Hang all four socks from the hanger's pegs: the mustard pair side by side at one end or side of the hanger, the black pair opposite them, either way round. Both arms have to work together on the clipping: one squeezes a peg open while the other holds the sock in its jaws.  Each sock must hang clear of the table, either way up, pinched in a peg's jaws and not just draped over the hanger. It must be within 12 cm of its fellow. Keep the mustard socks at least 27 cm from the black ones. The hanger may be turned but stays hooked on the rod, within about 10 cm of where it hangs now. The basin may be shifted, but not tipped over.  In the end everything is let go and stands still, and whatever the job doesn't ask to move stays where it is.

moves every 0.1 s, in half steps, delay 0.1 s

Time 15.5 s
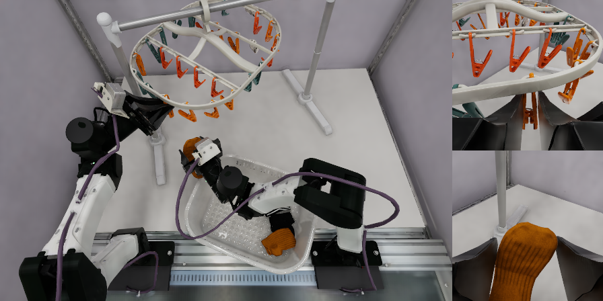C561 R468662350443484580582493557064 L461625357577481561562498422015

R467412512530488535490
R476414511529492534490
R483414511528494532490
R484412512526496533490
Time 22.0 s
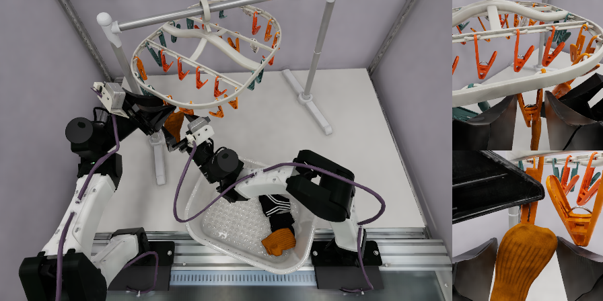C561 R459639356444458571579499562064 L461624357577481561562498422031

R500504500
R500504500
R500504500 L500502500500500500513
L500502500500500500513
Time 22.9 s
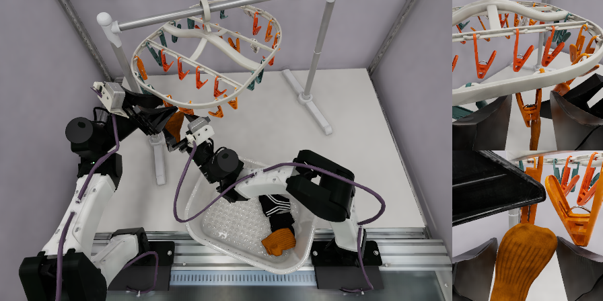C561 R459639356444458571579499562064 L461624357577481561562497421043

hold
hold
R498506501499500498491
R497506499499500498490
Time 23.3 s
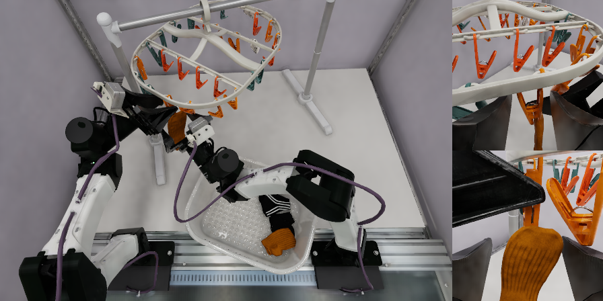C561 R460639355444458571579499562075 L461624357577481561562498421043

R497506499499500498492
R498506501
R498506501
R498506501
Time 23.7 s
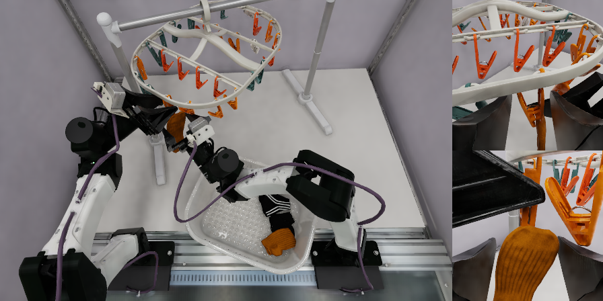C561 R460639355444458571579499562067 L461624357577481561562498422043

R501508497499500498516
R504510495499500498516
R518530476499500498512
R534546461
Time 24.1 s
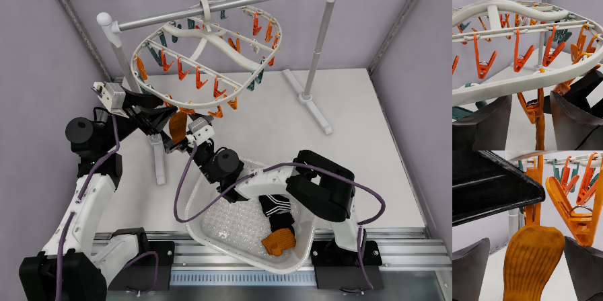C561 R460640355444458571579499562082 L461624357577481561562498422043

R532534465
R537516455499498503500
R543498449500494504500
R557500444492484495500 L486504490
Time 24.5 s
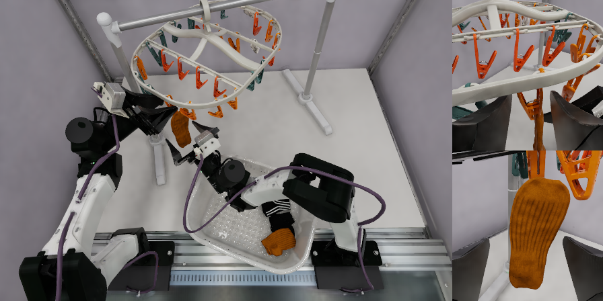C561 R464651351440464572578496563082 L461624357577481561562498422043

R562488446485476491500 L475508480
R559476448481468489500 L459510462
R551484450478462484500 L449506450
R545514452474460474500 L472500445502488499500
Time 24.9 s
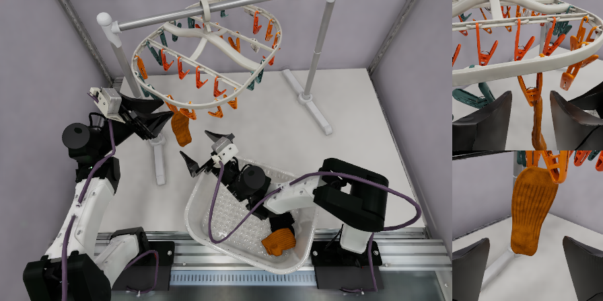C561 R474649343432470567572495570082 L456627355576482562563498422043

R541548450467458464500 L501498447502478499500
R539564442464454459500 L534496452500466500500
R539566435463454457500 L537506469494452499500
R539568432471454455500 L529526493484438498510
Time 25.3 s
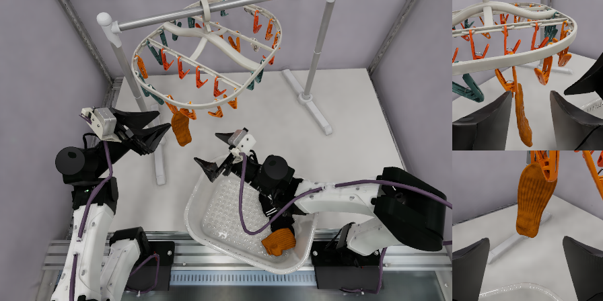C561 R483648337419485557558496581082 L460623343573477564567504426043

R539572427477454453500 L516546514476424499510
R541580424482452450493 L503548519477414501508
R545582421485452448493 L493536519482406505500
R550578418490452447494 L493520507489402505500
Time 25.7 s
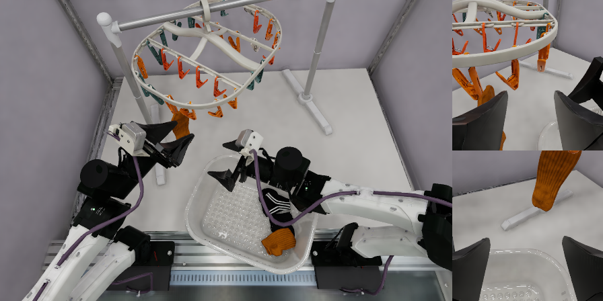C561 R490653329409504541541495591079 L471626338562480575577499436053

R553572416493452448500 L498512497493398504500
R551564417494452449500 L488506503495412503500
R552556422496454453500 L473498506497426499500
R551542424495454456500 L454488510498440494500
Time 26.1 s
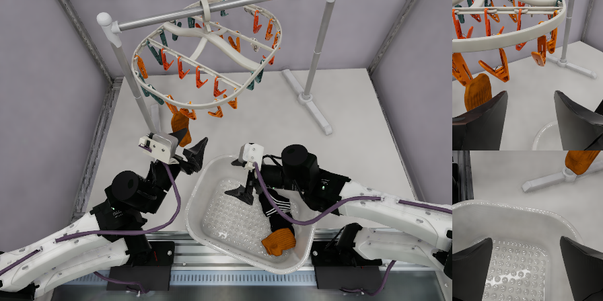C561 R497662319406527521520491598076 L479630335544485589590503456053

R553536423496454457500 L436478519501454487500
R557532423496452457500 L449476514503470486500
R560534419496452457500 L470478505502484489500
R562534419496452457500 L483486504503492493500
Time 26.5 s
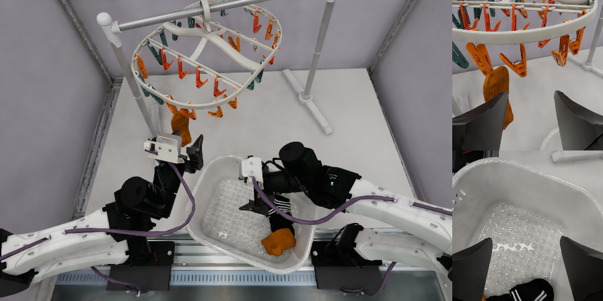C561 R504668310411546503498490600076 L473630337525485596597502475053

R563534421496454457500 L492492503502496496500
R563536421496454457500 L497492502
R561538418495452458500 L500496500
R560552419492454458500
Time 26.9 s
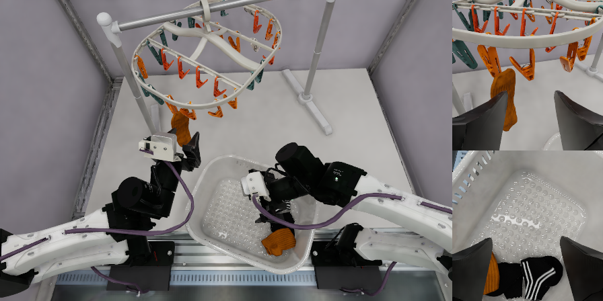C561 R512673301423562487478492597076 L471628337521484596598500479053

R558562424491458456500
R552568433490464462500
R544568443490470466500
R538564456493478471500
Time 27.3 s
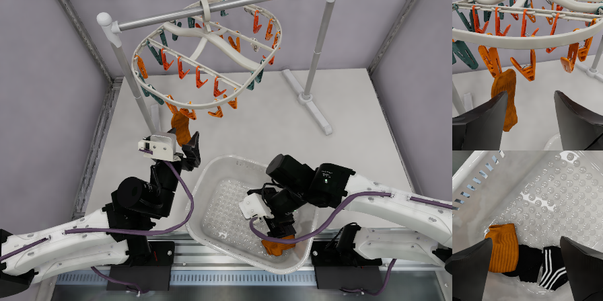C561 R518681292439574472459501591076 L471628337521483596598500479053

R537562462494484473500
R533554469494486475500
R529546474496490479500
R526540478495490482500
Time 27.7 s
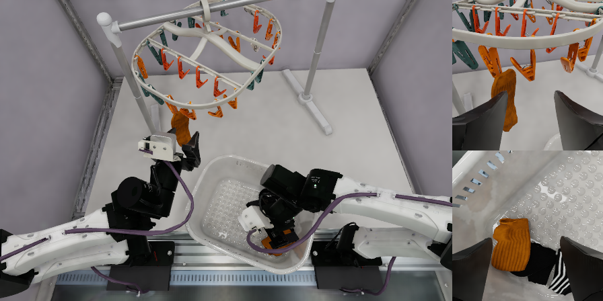C561 R521688288448578467453506588076 L471628337521483596598500479053

R525534479496492483500
R521530481496492486500
R520528483496494486500
R520530483496492486500
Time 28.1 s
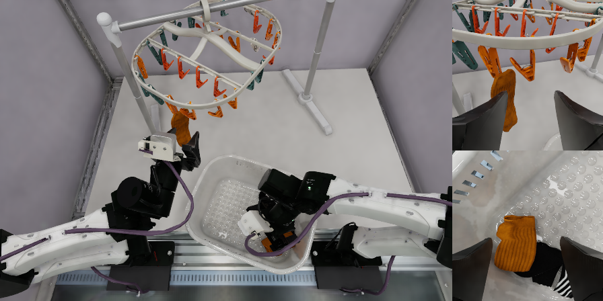C561 R523692286453581464451510587076 L471628337521483596598500479053

R518528484497492488500
R515522486498494489500
R513516487499496491500
R511510491498496494500
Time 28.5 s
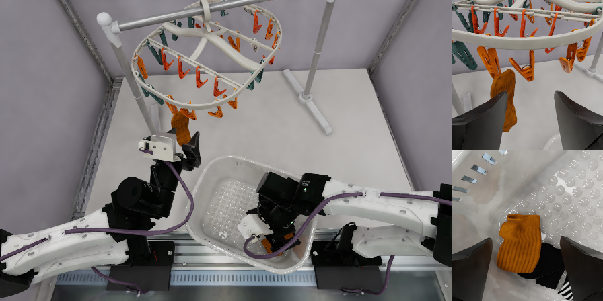C561 R524695285457582463450513586076 L471628337521483596598500478053

R511510491498498494500
R511510491498498494500
R512510490498498494500
R512508492498498494500
R508506495
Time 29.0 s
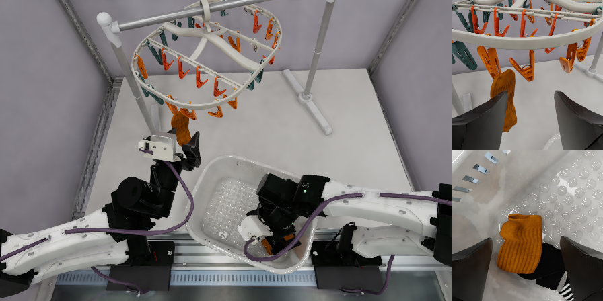C561 R524695285458582463449513585076 L471628337521483596598500478053

R507502496
R507502496
R505500497
R505500497
R505500497
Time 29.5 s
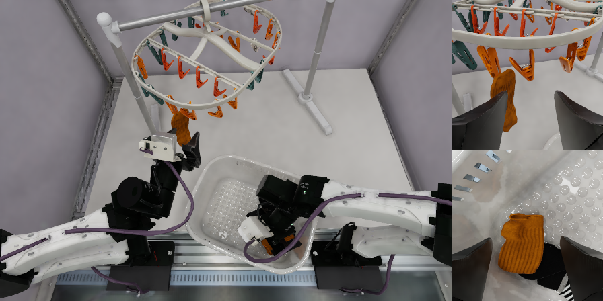C561 R525696284459583462449513585076 L471628337521483596598500478053

hold
hold
hold
hold
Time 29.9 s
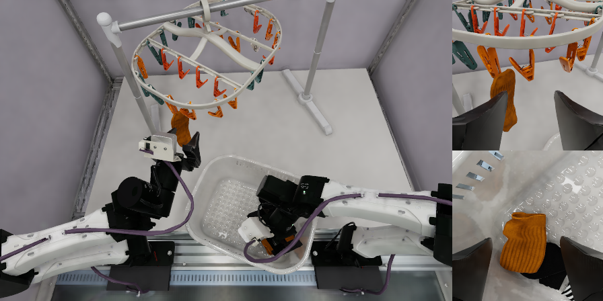C561 R525696284460583462449514585076 L471628337521483596598500478053

hold
R505506490493496497480 L500498514500484500500
R512514478487492491480 L500496526502468499500
R520520468481490489466 L500492538503454498500
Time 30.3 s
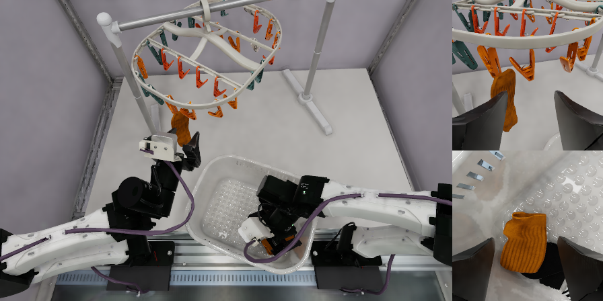C561 R526696284460583461449515585063 L472629338519484597598501480053

R523522459477488486479 L497484543507446496500
R525520453475486490467 L482464542510448486500
R522516450473484491480 L471444540513454480500
R521518451473486491470 L463432543513466472500
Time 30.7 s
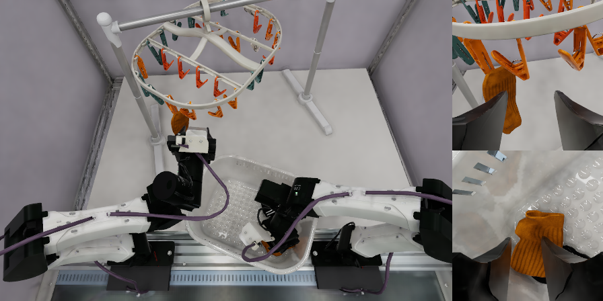C561 R529700280469583454447526581024 L476635345501485599599513500053

R518520455473486491482 L463432545512478474500
R512526464481490496491 L472448537509488480500
R507532474486492500500 L486462530506496487500
R498528482489496505500 L502474518503502491500
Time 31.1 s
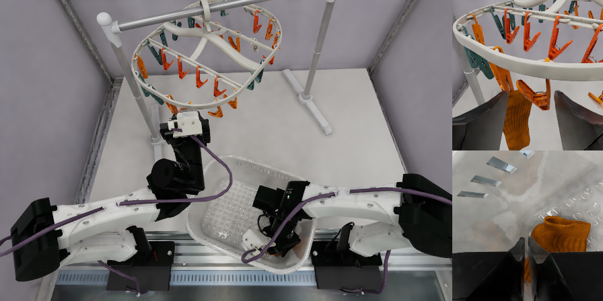C561 R532704275476581446446535576000 L471629350487482597599505514053

R489524490492496510500 L509478511503504493500
R482518495493498512500 L509476506505504492483
R483516496495498510500 L506476506505502492483
R479510504495498510500 L505476504505502492468
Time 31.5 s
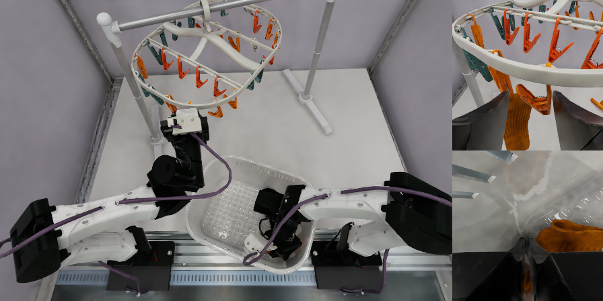C561 R534709274479580443445538574000 L470629352487482598599504514043

R476506511494498509500 L505476504505502492480
R470502524495500508500 L503480505503502493468
R463496535494500506500 L502488503502500496479
R457494547498498508500 L502496503502500499482
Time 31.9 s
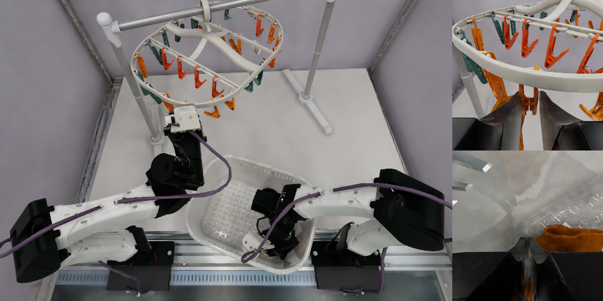C561 R532711274479578441445540573000 L471626352487481597599501513018

R450494559502498511500 L501498502500500500482
R458480549505496511500 L501496502502500499482
R468468535505496511500 L500494500
R481460526513502513519 L500496500
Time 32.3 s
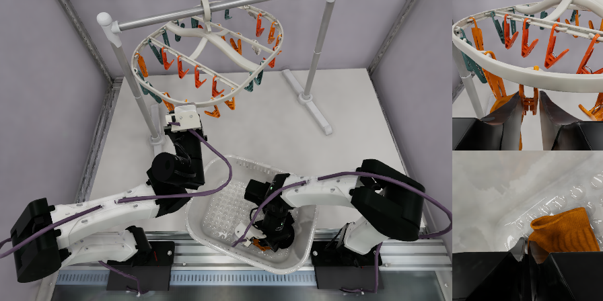C561 R527710280477577441445540573000 L471626353487481597599501513018

R491458523521508515519
R494458528529516519536
R497462528532520520521
R497474528532522517533
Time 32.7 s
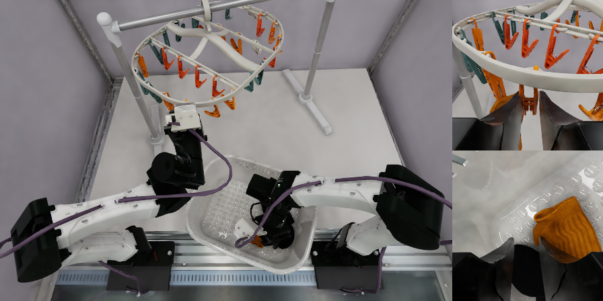C561 R526704283470581449444528578031 L471626353487481597599501513018

R491480530531522515520
R487486525523518514514
R486488526521518515521
R486488526521516515520
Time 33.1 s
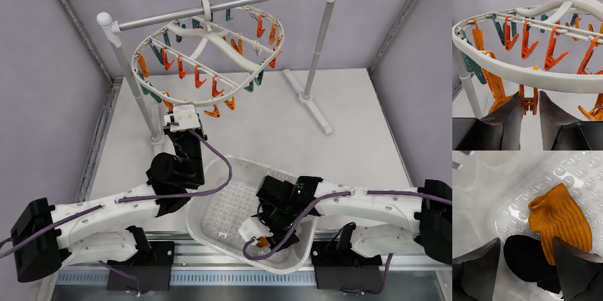C561 R526701286461584463450514585060 L471626353487480597599500513018

R487486525524516515514
R484484522520514516500
R482492521515510512500
R485502517508508509500
